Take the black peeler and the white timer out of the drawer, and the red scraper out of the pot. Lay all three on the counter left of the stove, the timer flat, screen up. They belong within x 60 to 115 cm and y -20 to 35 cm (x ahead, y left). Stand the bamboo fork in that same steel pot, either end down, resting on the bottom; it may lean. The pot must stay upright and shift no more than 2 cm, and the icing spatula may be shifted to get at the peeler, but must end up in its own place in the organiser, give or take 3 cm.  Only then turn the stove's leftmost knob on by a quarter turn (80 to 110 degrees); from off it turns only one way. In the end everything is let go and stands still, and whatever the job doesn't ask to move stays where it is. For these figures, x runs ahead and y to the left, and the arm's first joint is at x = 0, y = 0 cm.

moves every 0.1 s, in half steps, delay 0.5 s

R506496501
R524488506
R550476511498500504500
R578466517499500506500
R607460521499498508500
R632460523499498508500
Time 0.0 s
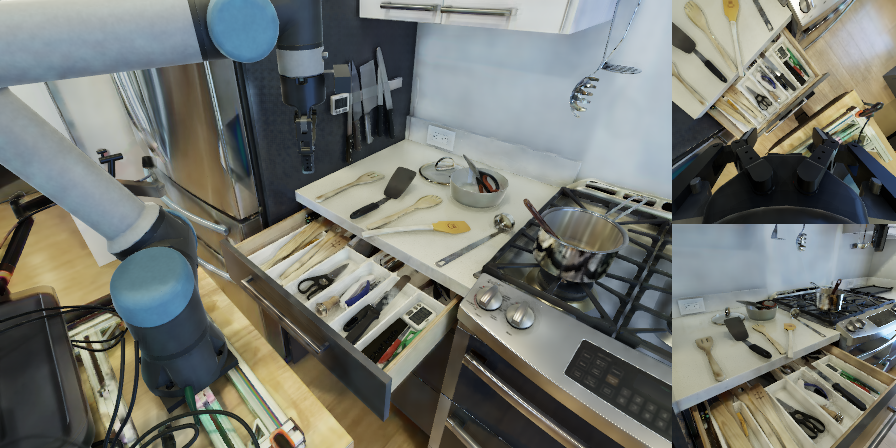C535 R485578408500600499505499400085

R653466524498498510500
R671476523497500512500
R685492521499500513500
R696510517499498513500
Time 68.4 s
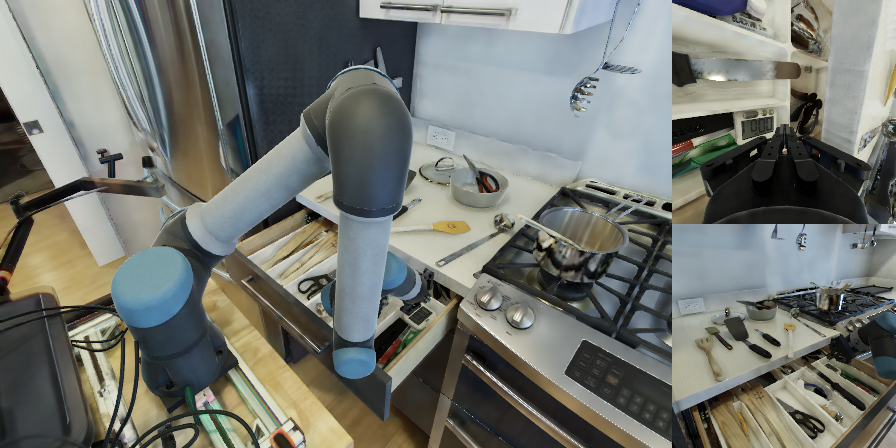C535 R553682417546577545555436553001

R503512503
R501508503
R501508503
R500508504
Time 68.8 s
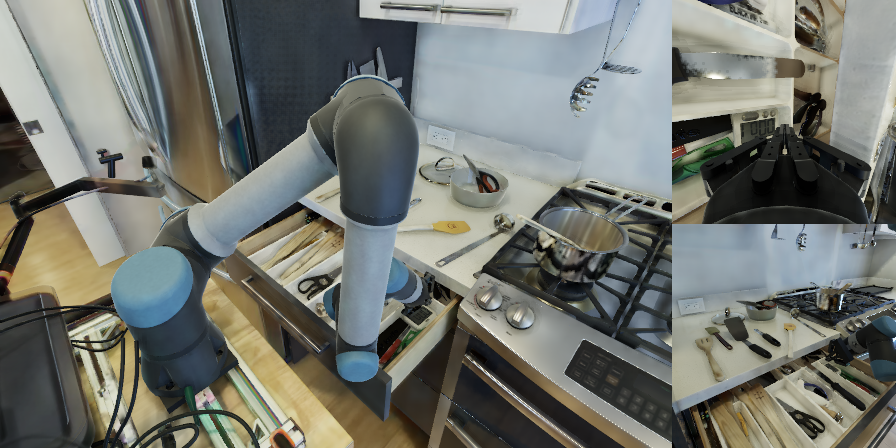C535 R554685418546577545555436553001

R500510504
R501508503
R501508503
R501506503
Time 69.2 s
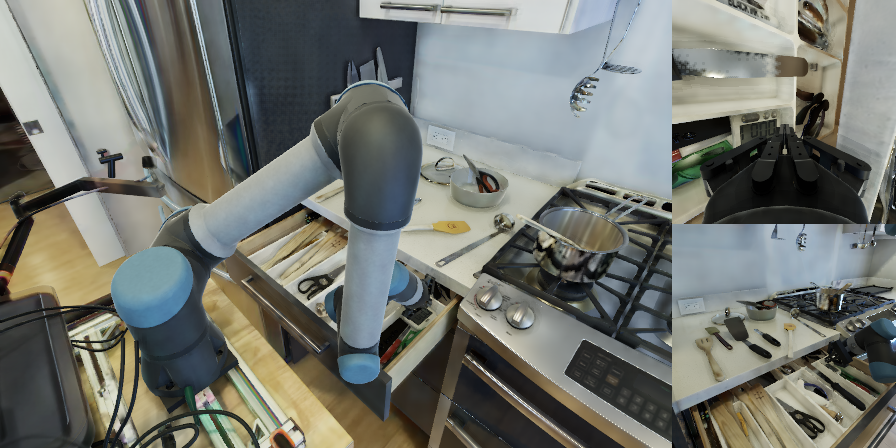C535 R555687418546577545555436553001

R501506503
R501504503
R501506503
R499506502
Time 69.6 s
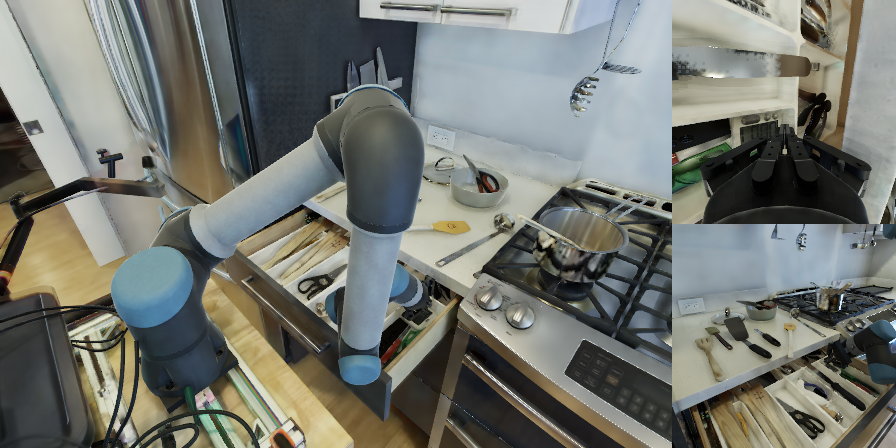C535 R555689418546577545555436553001

R499506502
R499506502
R501504503
R499504502
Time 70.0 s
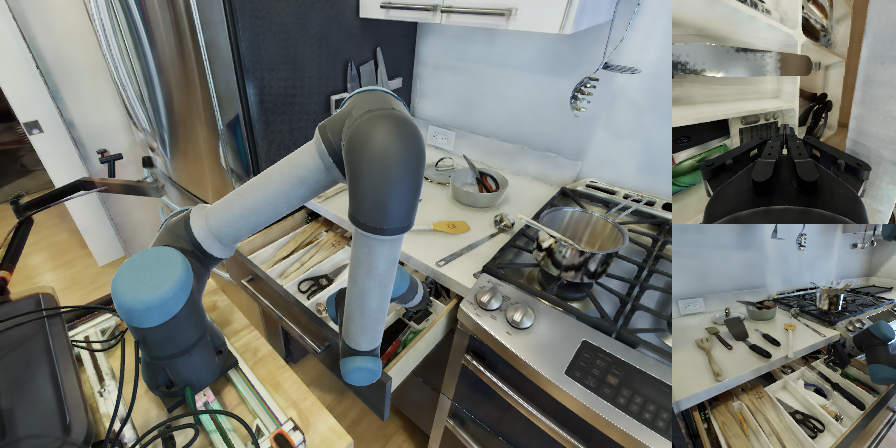C535 R555690419546577545555436553001

R499504502
R499506502
R501504503
R498504504
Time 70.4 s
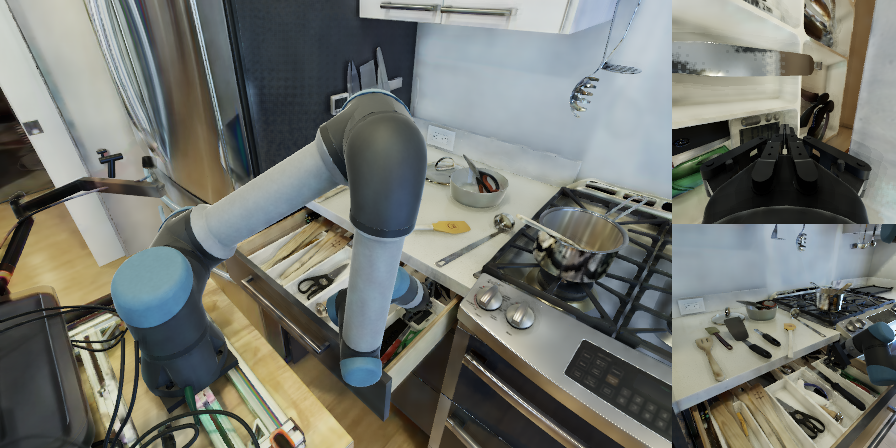C535 R555691419546577545555436553001

R499504502
R497502501
R497502501
R497502501
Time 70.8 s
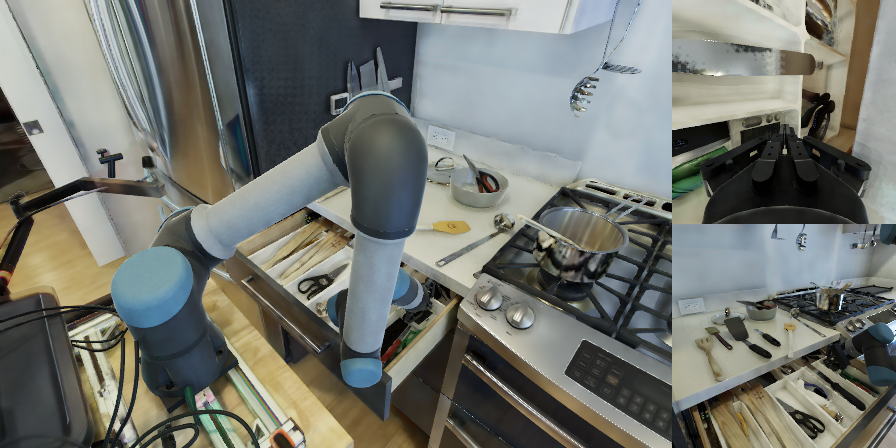C535 R556691419546577545555436553001

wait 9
R496500498
R495500496
R493500495
R494500493
R494500493
R494500493
R491500491
R488500488
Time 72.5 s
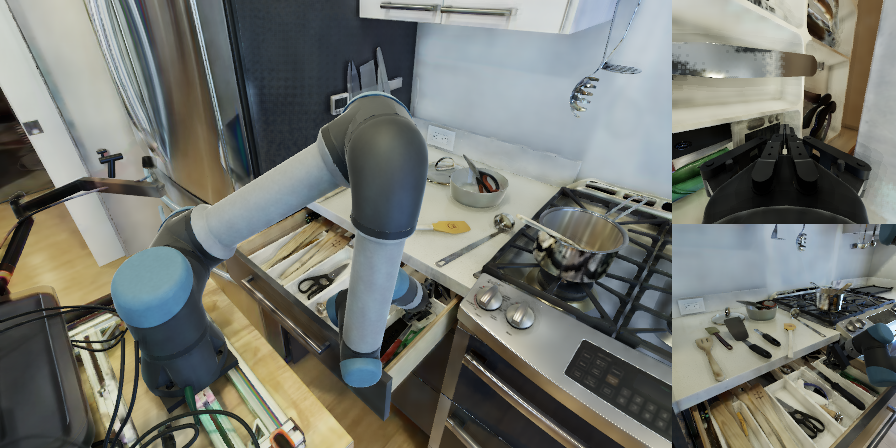C535 R555692419546577545555436553001

R485500485
R486500483499500502499
R484502482
R483502484
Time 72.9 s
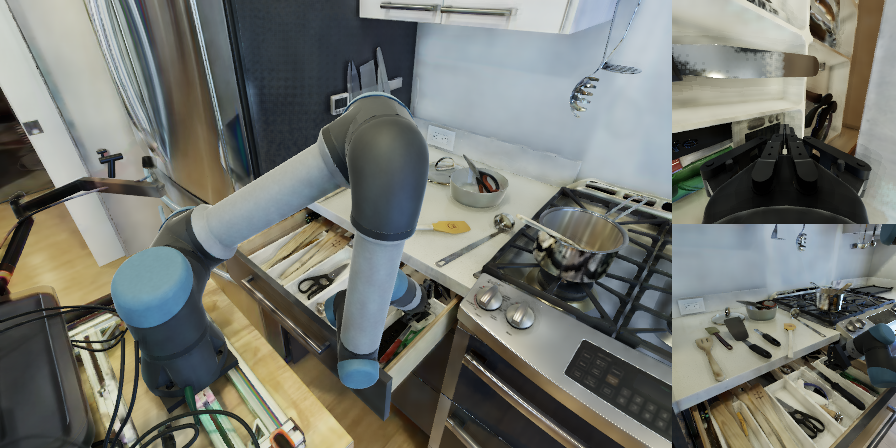C535 R554692418546577545555436553001

R490500489
R496502494
R499502497
hold
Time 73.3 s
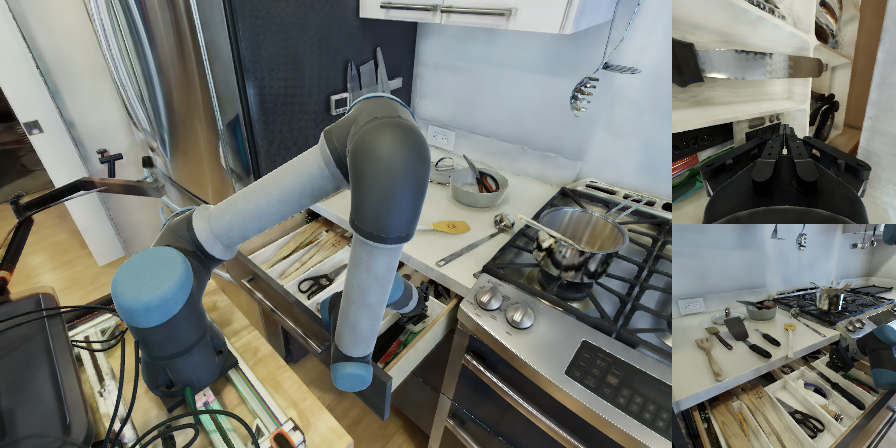C535 R552692416545577545555436554001

R499490497
R498478495
R498470495
R495478491490502509499
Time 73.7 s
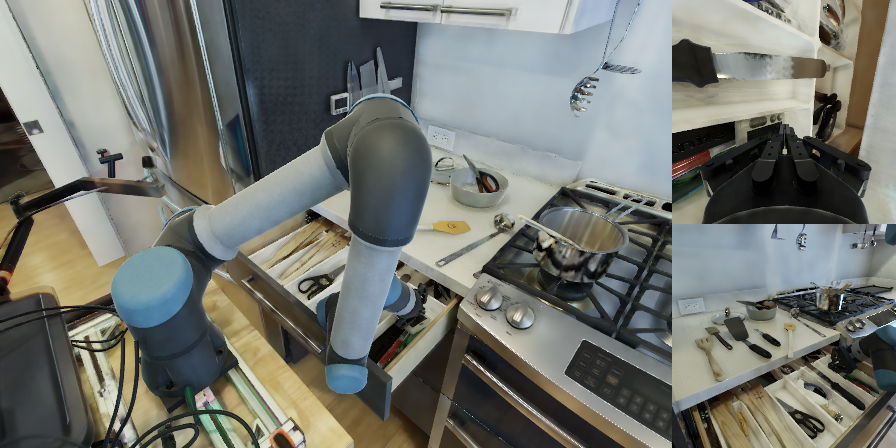C535 R550692414545577545556437554001

R493486490481502518499
R494490493483502514499
R496490494488502512514
R496492494488502512510
R495490491485502515510
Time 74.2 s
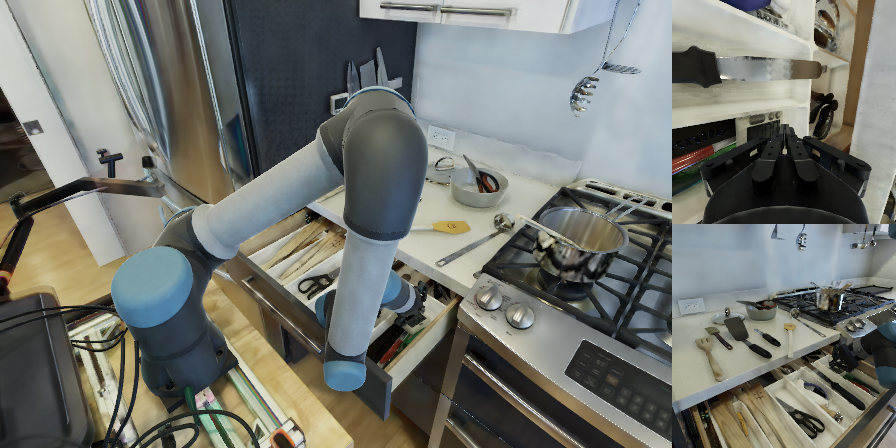C535 R549689413544578544557438554001

R498490495490500509500
R500490496490500507509
R502492496490502509509
R500490496489502510507
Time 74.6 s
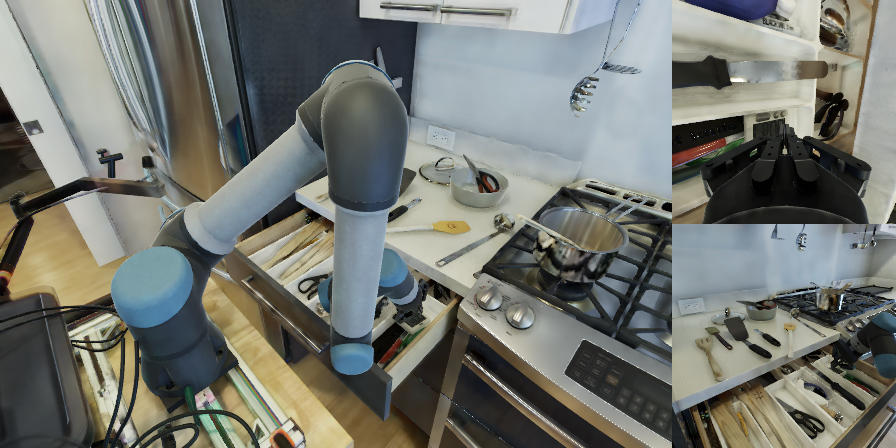C535 R547688412536587535563450559007

R502490496491502509500
R502490496493500506500
R503492497493500506521
R503492497493500506521
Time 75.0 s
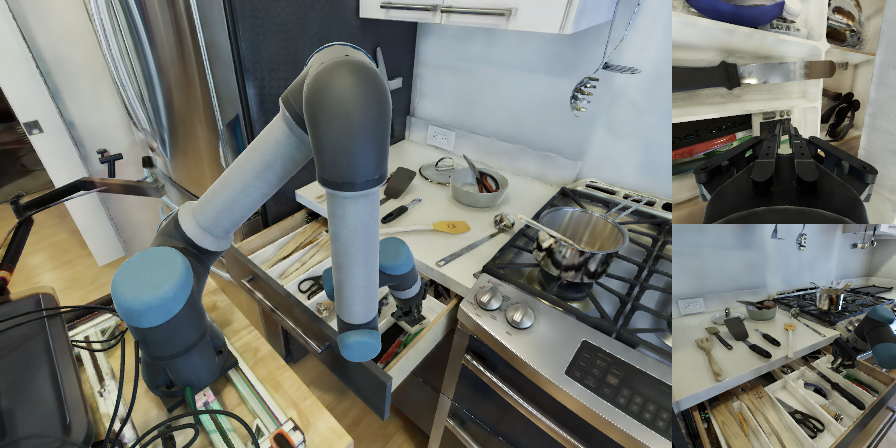C535 R545688410529592528568460562016

R505490498492500508519
R503490499491500505507
R503490499491500505500
R503490499493502506500
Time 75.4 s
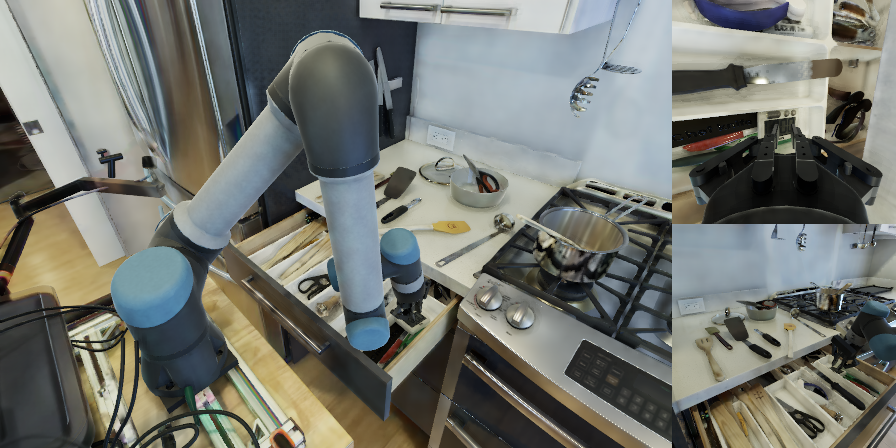C535 R544687409522595521571469564022

R507490499
R503488497489500510540
R500488496481500518540
R503488497485500515540
